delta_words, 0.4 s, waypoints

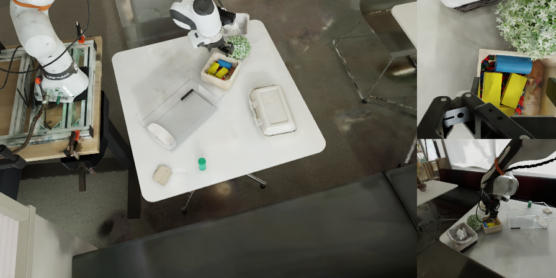R 25 1082 962, 16 95 27, 92 -4 -39, 78. Camera 1200, -2 89 45, 100 2 0

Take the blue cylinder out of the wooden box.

R right 16 down 25 away 3 tipaway 2 cw 4 open 1
